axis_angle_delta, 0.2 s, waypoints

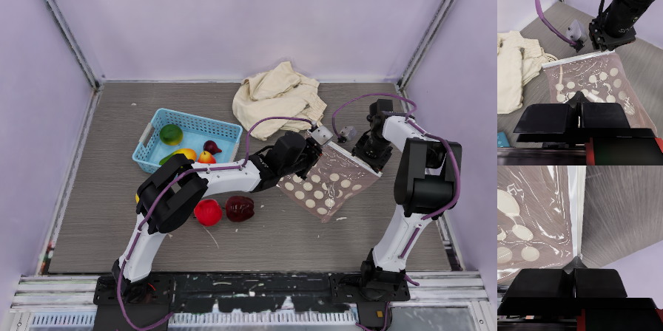R 350 -387 39, 15 -7 -99, 77 -61 16, 0. L 338 -183 107, 52 -74 -42, -82 -57 -1, 0. Camera -181 16 943, 52 -1 -86, -1 -100 0

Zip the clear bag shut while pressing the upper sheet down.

right position: 1.8 1.8 0.1; rotation: -0.56 -0.83 0.02 1.9
left position: -0.4 0.7 -1.5; rotation: 0.76 0.65 0.01 3.4
